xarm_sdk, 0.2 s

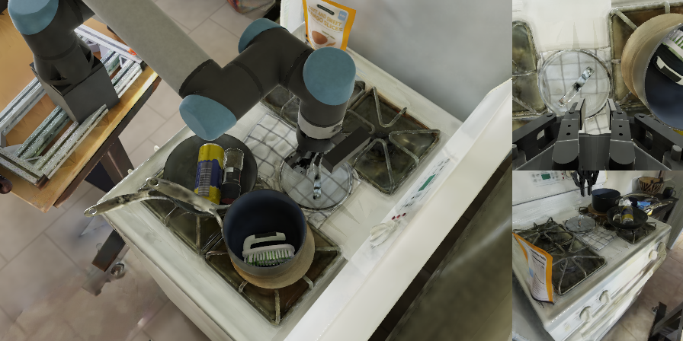R 720 124 174, -1 0 -100, -12 -99 0, 26. Camera 938 -275 1009, -31 34 -89, 74 67 0
arm.set_servo_cartesian([719.8, 123.7, 174.2, -179.9, 0.5, -7.0])
arm.set_gripper_position(263)

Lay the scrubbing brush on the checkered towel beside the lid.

arm.set_servo_cartesian([727.9, 40.7, 185.3, -179.8, 0.5, 20.2])
arm.set_gripper_position(255)
